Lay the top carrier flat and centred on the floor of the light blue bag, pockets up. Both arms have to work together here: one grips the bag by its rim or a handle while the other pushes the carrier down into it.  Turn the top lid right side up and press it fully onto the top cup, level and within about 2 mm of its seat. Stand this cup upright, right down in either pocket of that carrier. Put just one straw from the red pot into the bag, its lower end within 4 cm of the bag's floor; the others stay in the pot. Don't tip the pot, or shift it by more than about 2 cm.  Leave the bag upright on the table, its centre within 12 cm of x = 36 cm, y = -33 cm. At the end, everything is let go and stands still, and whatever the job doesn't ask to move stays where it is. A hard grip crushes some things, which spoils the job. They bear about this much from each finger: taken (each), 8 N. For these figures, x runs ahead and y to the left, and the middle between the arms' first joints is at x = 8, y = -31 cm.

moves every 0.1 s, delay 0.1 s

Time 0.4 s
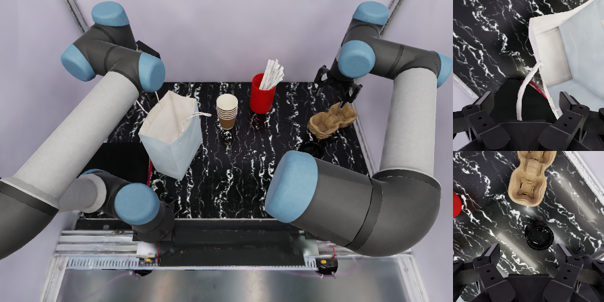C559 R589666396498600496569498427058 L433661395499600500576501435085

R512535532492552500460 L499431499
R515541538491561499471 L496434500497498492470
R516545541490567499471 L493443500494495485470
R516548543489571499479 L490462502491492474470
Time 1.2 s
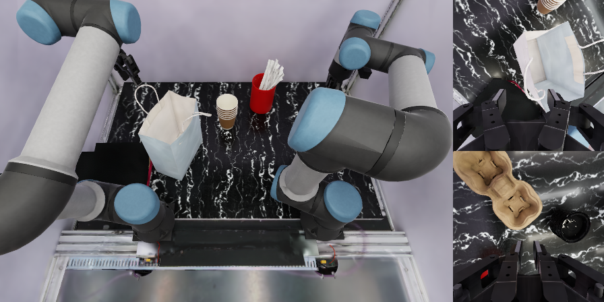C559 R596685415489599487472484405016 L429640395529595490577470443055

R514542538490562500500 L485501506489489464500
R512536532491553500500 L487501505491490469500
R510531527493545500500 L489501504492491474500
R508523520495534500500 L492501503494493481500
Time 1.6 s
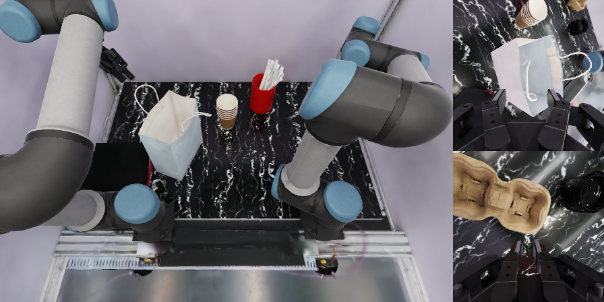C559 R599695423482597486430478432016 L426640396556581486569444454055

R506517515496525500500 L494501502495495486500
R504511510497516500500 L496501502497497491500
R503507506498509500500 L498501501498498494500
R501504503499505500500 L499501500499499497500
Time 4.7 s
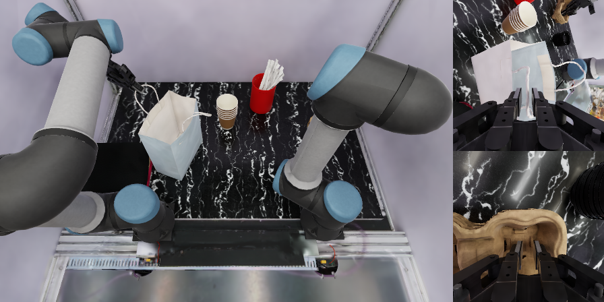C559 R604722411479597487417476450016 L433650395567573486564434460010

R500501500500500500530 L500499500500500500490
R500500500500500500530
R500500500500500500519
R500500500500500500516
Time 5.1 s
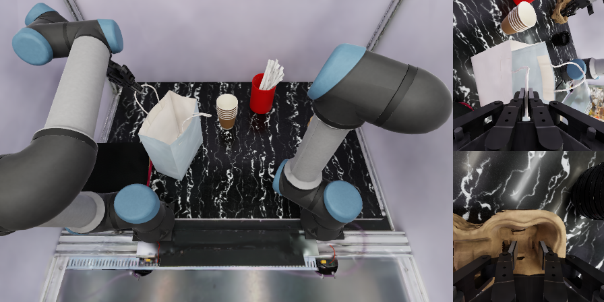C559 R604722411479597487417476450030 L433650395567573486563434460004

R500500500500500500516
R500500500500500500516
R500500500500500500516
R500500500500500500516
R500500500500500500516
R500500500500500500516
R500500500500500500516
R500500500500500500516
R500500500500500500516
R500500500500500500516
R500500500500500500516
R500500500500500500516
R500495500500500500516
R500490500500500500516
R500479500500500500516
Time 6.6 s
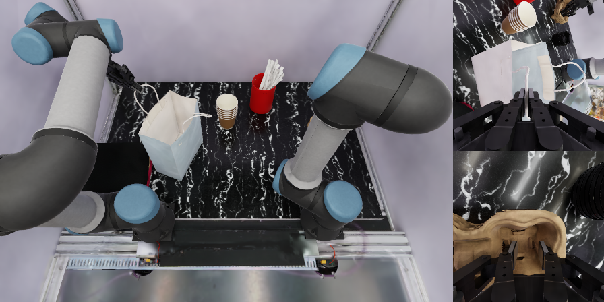C559 R604722411479597487417476450030 L433650395567573486564434460004

R500469501500500500516
R498454500500500500516
R495443500501500500515
R482429496501500500515
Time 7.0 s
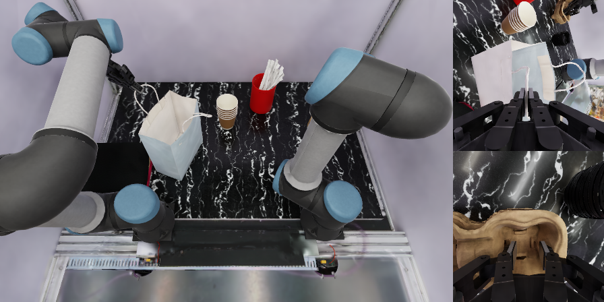C559 R603714411479597487417475450032 L433650395567573486564434460004

R470419493501500500515
R458411490501500499515
R450405487501500499514
R444404484501500499514
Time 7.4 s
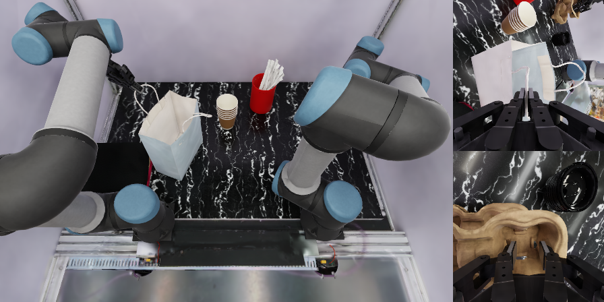C559 R596696409479597487417475450032 L433650395567573486564434460004

R440403482501499500514
R435409478501498500514
R432414475501496500514
R427423471500493500514
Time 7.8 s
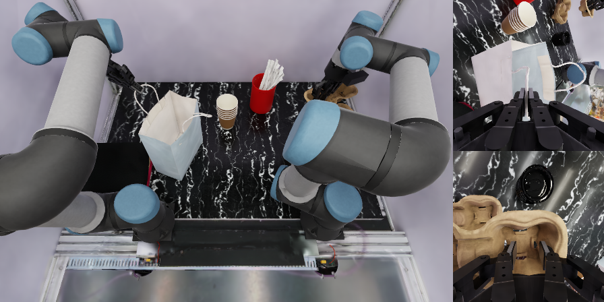C559 R581674405479597487418475449032 L433650395567573486564434460004

R423431467500491500514
R418441462500488500514
R414449457501486500514
R409459453501483500514
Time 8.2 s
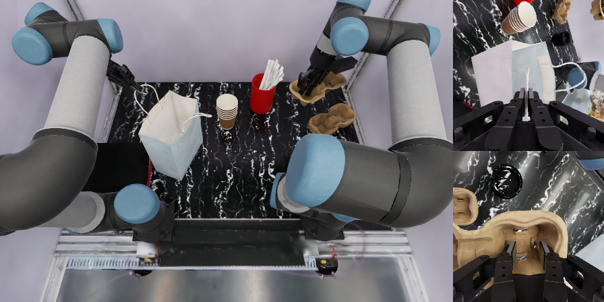C559 R563658397480597485422475443032 L433650395567573486564434460004

R405466449501481500514
R402471446501480500514
R401474445501479500514
R400476444501478500514
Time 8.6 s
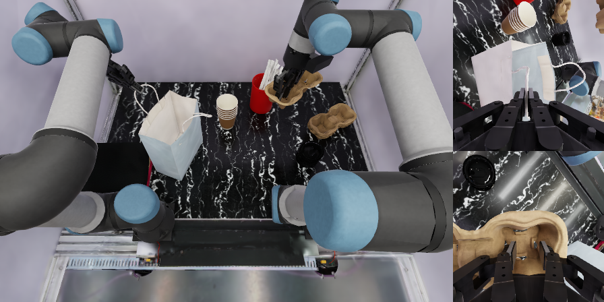C559 R540651386483597482432475431032 L433650395567573486564434460004

R400477443501478500514
R400478443501478500514
R400479443501478500514
R399480447500479500514
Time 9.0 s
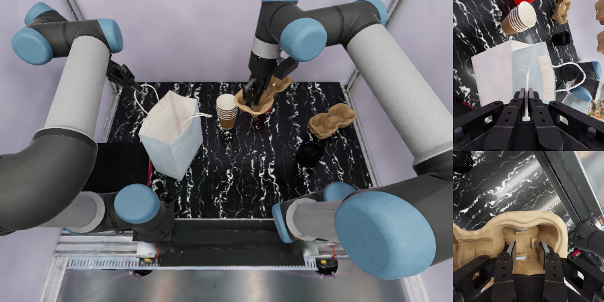C559 R515646373487597480446476420032 L433650395567573486564434460004

R398482451500480500514
R397486463500482500514
R396490473500485500514
R396496490501489501514
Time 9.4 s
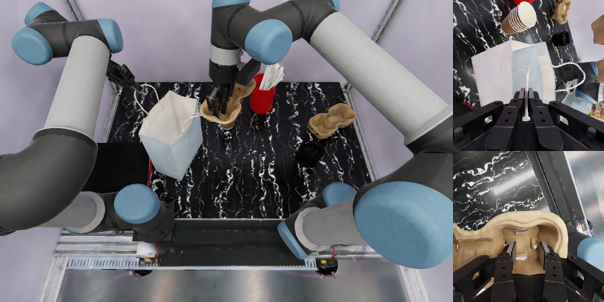C559 R491642362491597477459476412032 L433650395567573486564434460004

R396501503501492501514
R403504513501495501514
R410507520500497501514
R423507521500499500514
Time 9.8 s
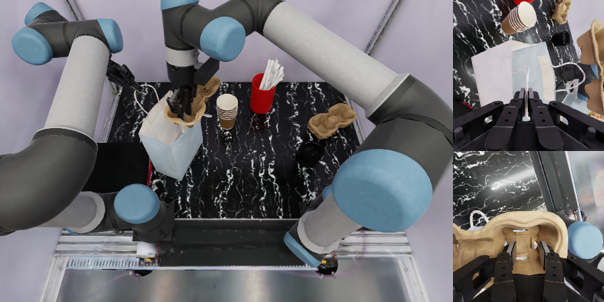C559 R467643363492597477465476409032 L433650395567573486563434460004

R434507520500499500513
R450505516500500500513
R463503512500500500513
R477501508500500501513
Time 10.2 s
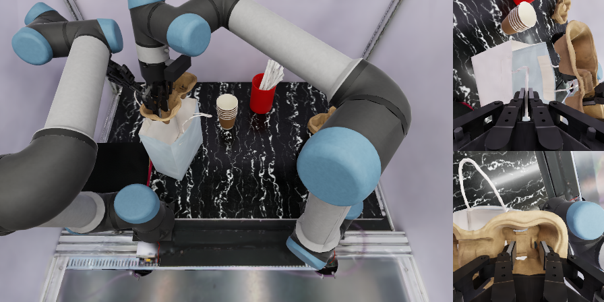C559 R453645368492597477466476409033 L433650395567573486563434460004

R486500504500500501513
R492499502500500501513
R496499501501500500513
R497498500501500500513
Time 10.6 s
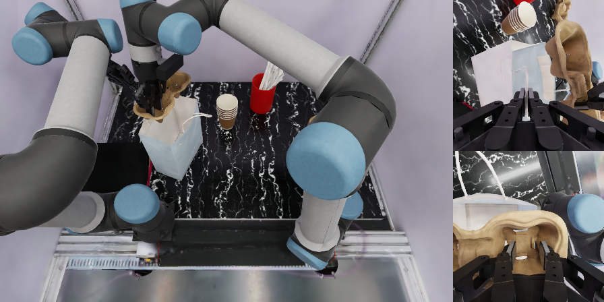C559 R450645369492597477466475409033 L433650395567573486563434460004

R498498500501500500513
R499498500500500500513
R499499500500500500513
R500499500500500500513
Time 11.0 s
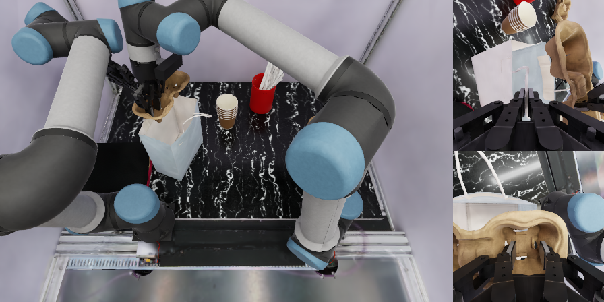C559 R449645369492597477466476409033 L433650395567573486563434460004

R500500500500500500513
R501500500500500500513
R501501500500500500513
R501506500500500500513
R501511500500500500513
R502525499500500500513
R503538499501501500513
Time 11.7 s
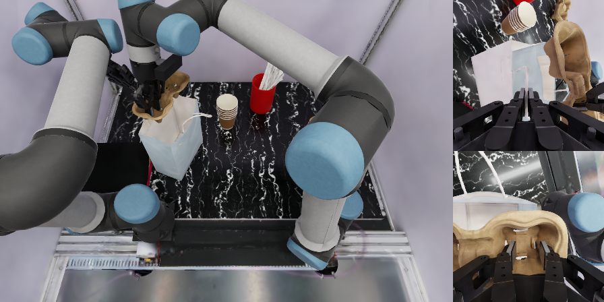C559 R449647369492597477466476409033 L433650395567573486563434460004

R504552499501501500513
R504563498501501499513
R504568498501501499513
R504570498501501499513
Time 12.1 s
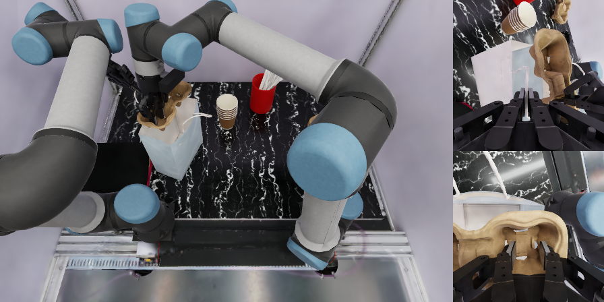C559 R449660369492597478465477409033 L433650395567573486563434460004

R502570498501501500513
R501570499501500500513
R500570499500500500513
R500570499500500500513
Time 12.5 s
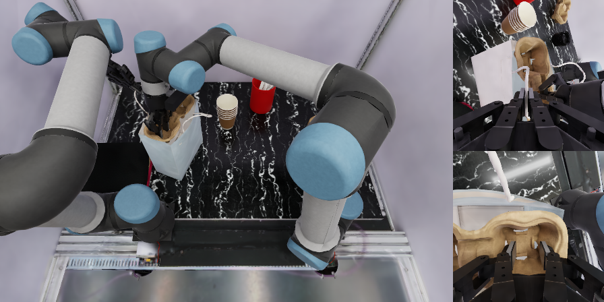C559 R450676369492597479464477409033 L433650395567573486563434460004

R500574499500500500513
R500579499500500500513
R499584499500500500513
R499587499500500500513
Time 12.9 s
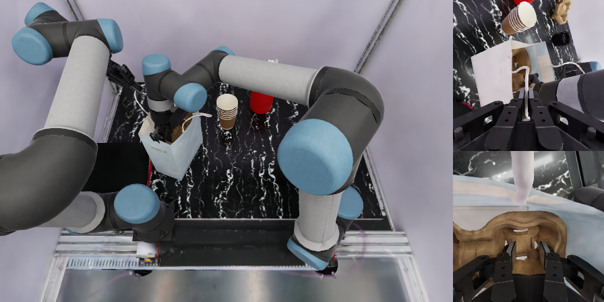C559 R449694369492597479464477409033 L433650395567573486563434460004

R499582499500500500513
R500576499500500500513
R500565499500500500513
R501556499500500500513
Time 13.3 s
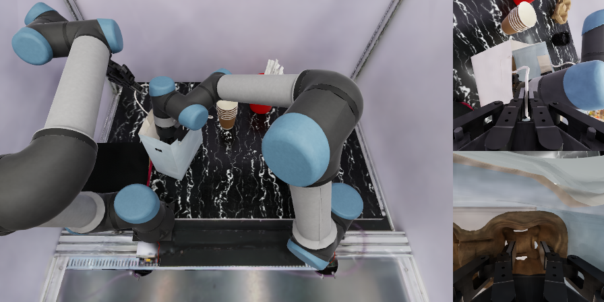C559 R449713369492597479464478409033 L433650395567573486563434460004

R501543499500500499513
R501533499500500499513
R506522498499500499513 L505500499
R510514496499500500513 L509500498
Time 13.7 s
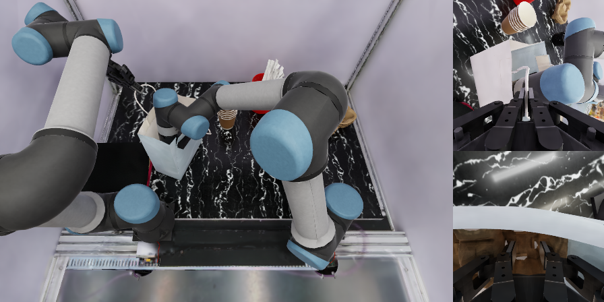C559 R449723369492597479464478409033 L433650394567573486564434460004

R523509493499500500513 L523500495
R535505491500500500513 L534500492
R546503489500500500513 L546500489
R554501487500500500513 L553500488
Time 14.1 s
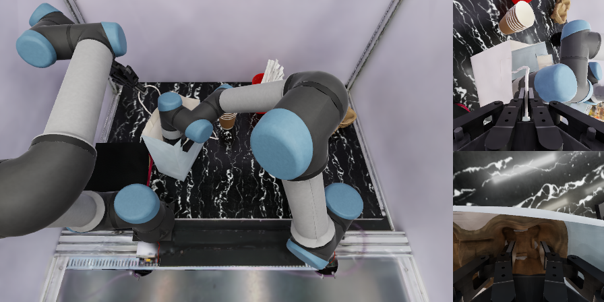C559 R455725367492597478464477409033 L439650393567573486564434460004

R558500486500500500513 L558500486
R560500486500500500513 L560500486
R561500486500500500513 L561499485
R562500486501500500513 L561499485
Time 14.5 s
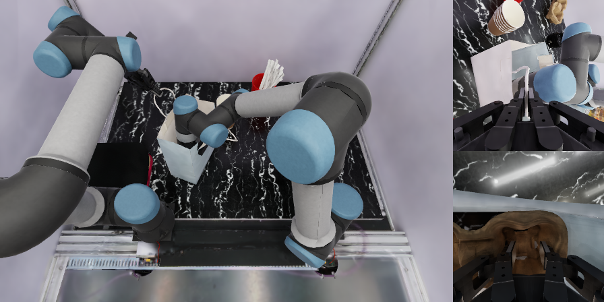C559 R468725364493597478464477410033 L452650390566573486564434460004

R562500486501500501513 L561499485
R562500485501500501513 L561499485
R557500486500500501513 L557499486
R552500487500500500513 L552500487
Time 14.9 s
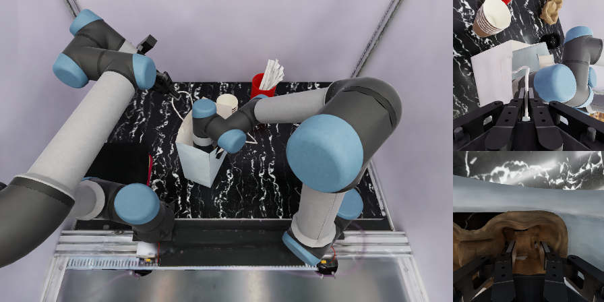C559 R483725361492597479464477409033 L467650386567573486564434460004

R541500490500500500513 L541500490
R532499492500500500513 L532500492
R521499495500500500513 L521500495
R513499497500500500513 L512500497
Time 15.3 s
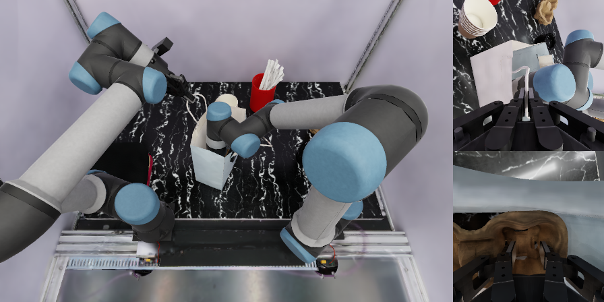C559 R493725358492597478464477410033 L477650384567573486564434460004

R507499499500500500483 L507500499
R504500499501500500483 L503500500
R503500500501500500483
hold
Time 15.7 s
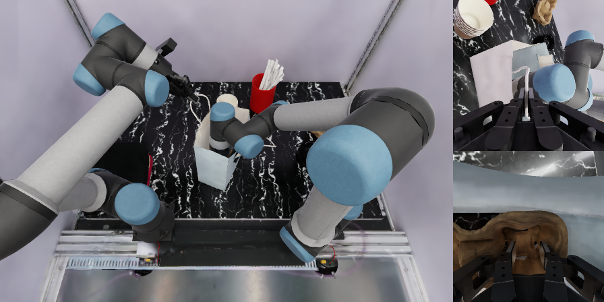C559 R494725358492597478464477410033 L478650384567573486564434460004

hold
hold
hold
hold
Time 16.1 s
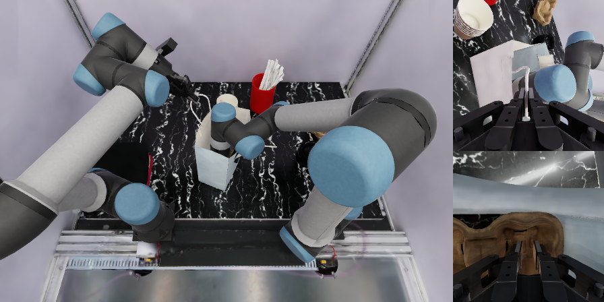C559 R494725358492598479464478409016 L478650384567573486564434460004

R500500500
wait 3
R500495500
R500489500
R500474500
R500460500
R499439501
R499422501
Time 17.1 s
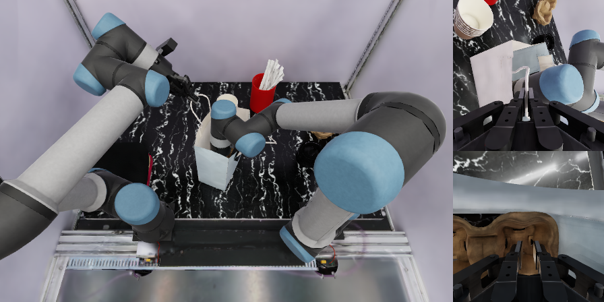C559 R494719358493597479464478409016 L478650384567573486564434460004

R499407501
R500396500
R500389500
R500386499
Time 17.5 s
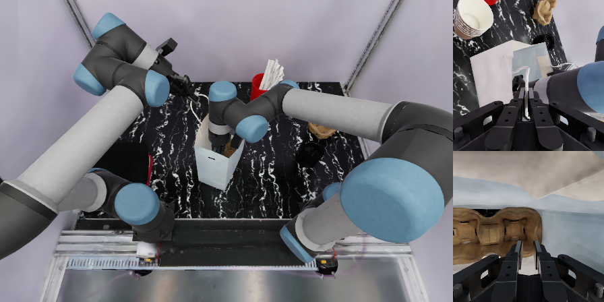C559 R494697358493597479464478409016 L478650384567573486564434460004

R501384499
R501383499
R505387499 L500500500500500500540
R509391499 L500500500500500500540
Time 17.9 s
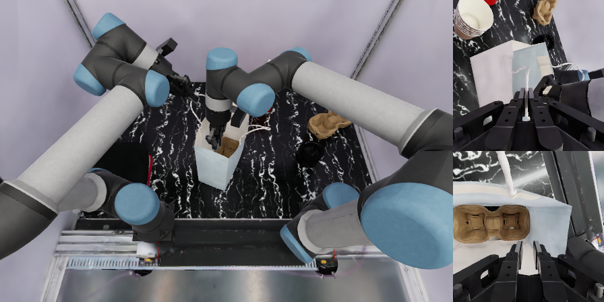C559 R494669358493597479464478409016 L478650384567573486564434460004

R523407500500500500512 L500500500500500500540
R537421501500500500512 L500500500500500500540
R558444503500500500512 L498496500500500500540
R576463504500500500512 L495493501500500500529
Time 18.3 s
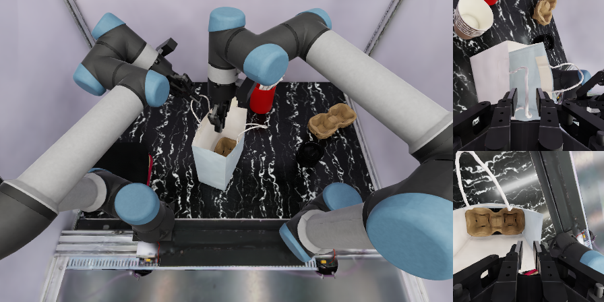C559 R500648359493597479464478409024 L478650384567573486564434460041

R590482505501499500500 L489484502500500500514
R598496505501497500500 L483476504500500500511
R598511505502492500500 L477468505500500500507
R596522504502488501500 L474463506
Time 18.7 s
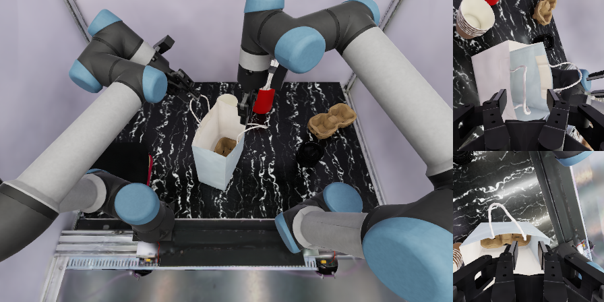C559 R522643360493598480465478409028 L475647384566573486564434460055

R588536504504480501500 L474463506
R582546504505474501500 L475465505
R572558503506466501500 L480471504
R564568504507460502500 L485477503
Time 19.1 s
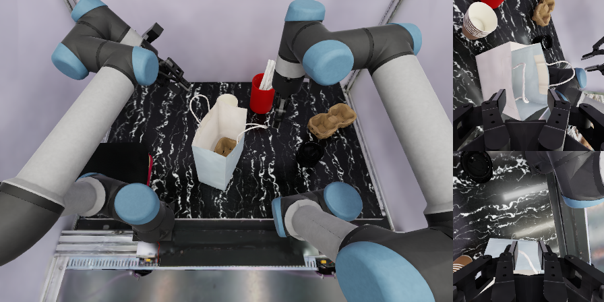C559 R543652362495598482482482403028 L469639386566573485564434460055

R558576504508455502500 L491485502
R554581504509451502500 L495490502
R551582504510450502500 L498494501
R549583504510450502500 L499496501
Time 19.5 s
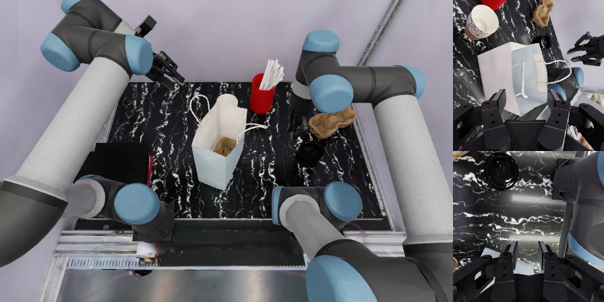C559 R557670363499599488520489403028 L466635386566573485564434460055

R545577504509454502500 L500497501
R541571504508457501500 L500497501
R534560503507464501500 L500498501
R529551502506469501500
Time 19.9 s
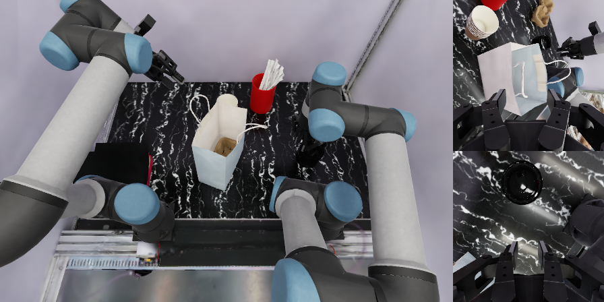C559 R568688364500600496555496417028 L466635386566573486564434460055

R522538502504477501500
R516528501503483501500
R510518501502489500500
R506510500501494500500
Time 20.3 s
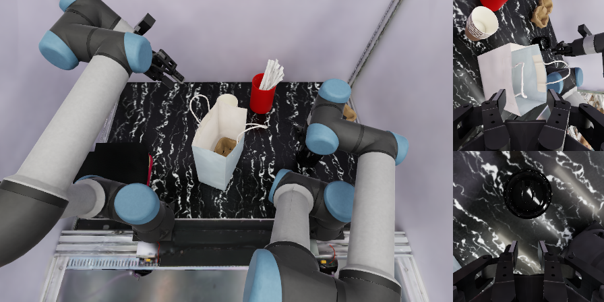C559 R573697364500600499570499428028 L466635386567573486564434460055

R503506500501497500500
R501503500
hold
hold
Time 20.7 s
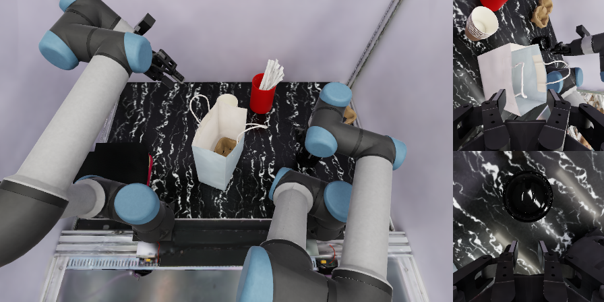C559 R574698364500600500572500430028 L466635386567573486564434460055

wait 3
R503502503
R507505507500500499500
R516513516502500498500
R525520525502500496500
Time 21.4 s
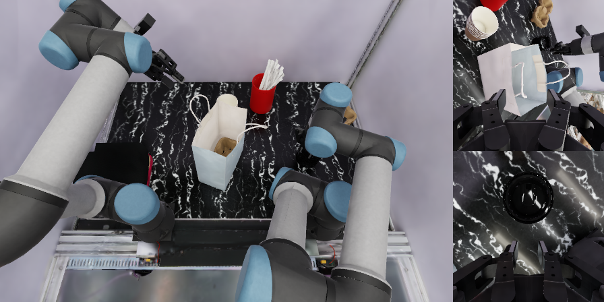C559 R574699365500600501572500430028 L466635386567573486564434460055

R530526530503500495500
R533530533503500495500
R528531528503500496500
R523532522502500497500
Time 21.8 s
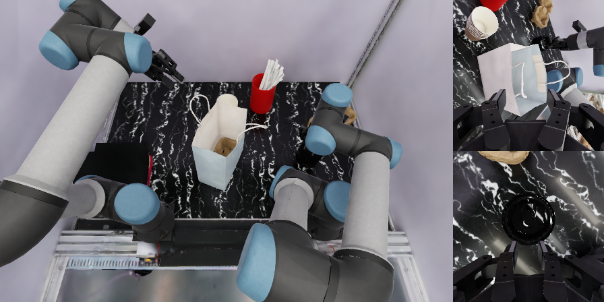C559 R582705373504600504572500430028 L466635386567573486564434460055

R516533514
R511534509
R507530505
R504526502
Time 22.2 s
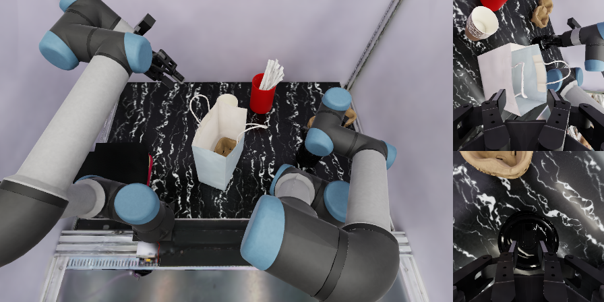C559 R585713376506600505572499430028 L466635386567573486564434460055

R502518501
R501511500
R501506500499500500524
R501504499499500500524
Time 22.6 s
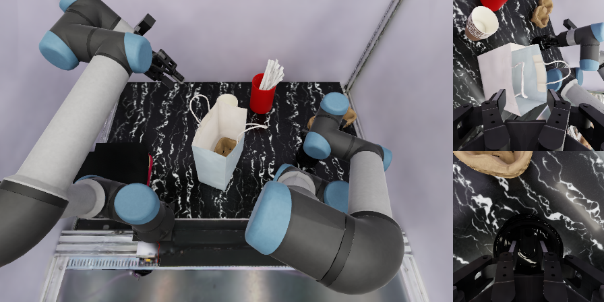C559 R586717377506600505572499430028 L466635386567573486564434460055

R500502499500500500524
R500502499500500500524
R500501499500500500513
R500500500500500500510
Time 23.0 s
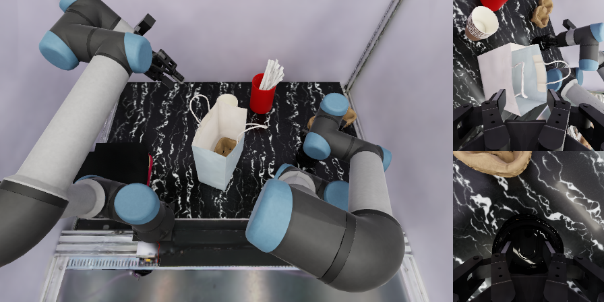C559 R586718376506600505572499430043 L466635386567573486564434460055

R500500500500500500509
R500500500500500500509
R500500500500500500509
R500500500500500500509
R500500500500500500509
R500500500500500500509
R500500500500500500509
R500500500500500500509
R500500500500500500509
R500500500500500500509
R500500500500500500509
R500500500500500500509
R500494500500500500509 L502497504500500500523
R500489500500500500509 L504494508500500500523
R500477500500500500509 L510485519500500500523
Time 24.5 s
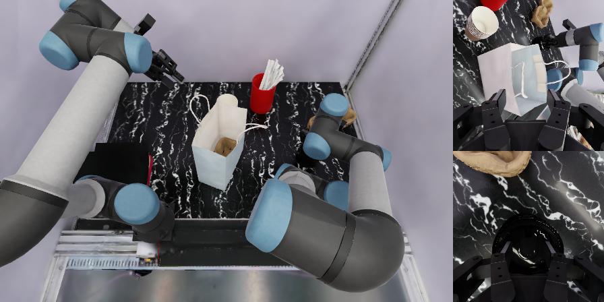C559 R586717376506600505572499430043 L466635387567573486564434460055

R500467500500500500509 L515478529500499500523
R498452502499499501509 L521476535493493499514
R496441503497499503509 L525476537486487499500
R485433509490495513509 L528482533477480498500
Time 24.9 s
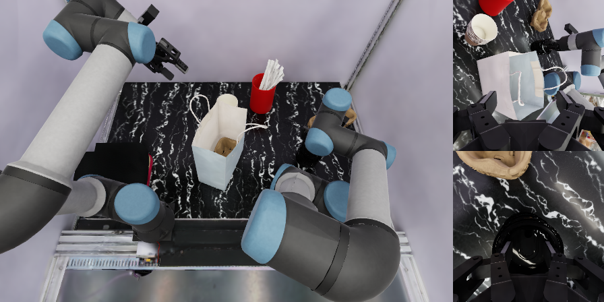C559 R585709376505600504572499430043 L470630393567573485565433464078

R473429515482492522509 L529487529470474498500
R461428521476486533509 L530491525466470498500
R452427526472482541509 L530494523463467498500
R447429529473478547509 L530495521462466498500
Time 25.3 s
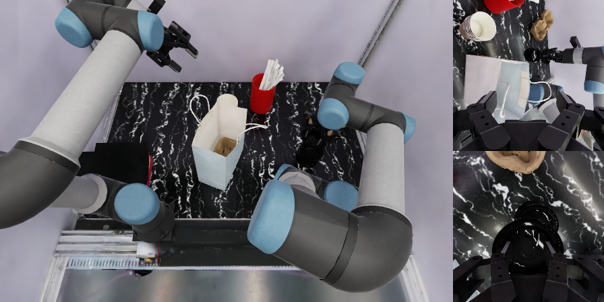C559 R579693380486598488577503436043 L477628400571568483568427497078

R445429531476475550509 L530496521461465498500
R444432532482473553509 L530497520460465498500
R444433533488473556509 L530498520460465498500
R444436534495475558509 L530498520460465498500
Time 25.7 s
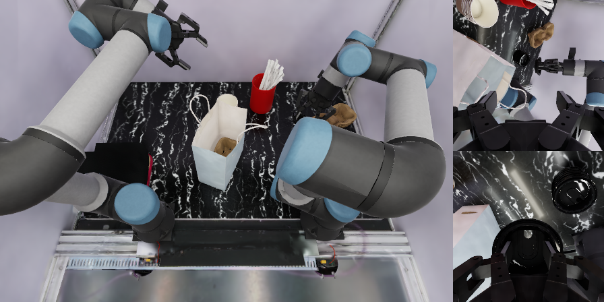C559 R565677386453580463583527451043 L484627405577561484562432539078

R444438535501477560509 L530498520460465498500
R445441535508482561509 L530499520460465497500
R445443536512486561509 L530499520460465497500
R445445537517494561509 L529499520460465497500
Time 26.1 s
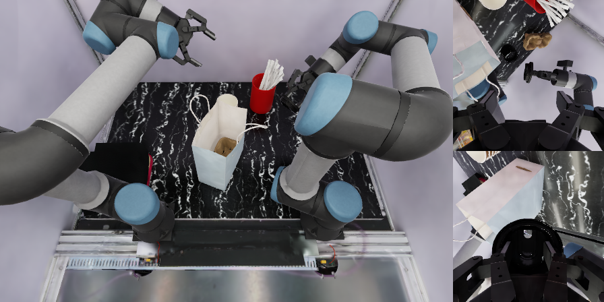C559 R552662394428549452567566467043 L491626410582556489544450575078

R445447537519500561509 L529499519461466497500
R445450538520508560509 L527499518464469498500
R445452538520515558509 L525500516466471498500
R446456539518523555509 L521500514472476498500
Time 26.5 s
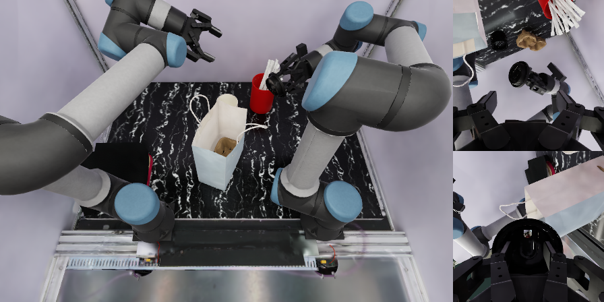C559 R538649402411513457524595480043 L498625414586551495519477596078

R447458539515528553509 L517501512476479499500
R451464537510530547509 L513501509482485499500
R454468536506531543509 L509501507487489499500
R459474532502529537509 L506501504491493499500
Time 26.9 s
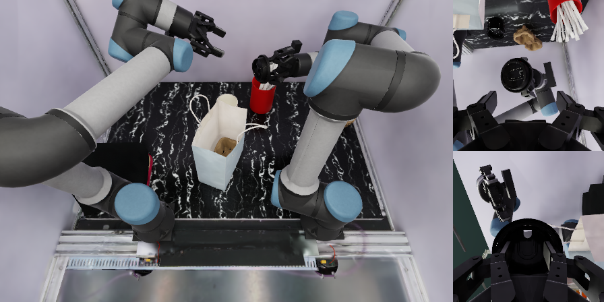C559 R527640410406479475480598490044 L502625417587550500502496600078

R463478530500528532509 L504502503495496500500
R470483525498523525509 L502502502497498500500
R476488522498519519509 L501502501
R484493516498513512509
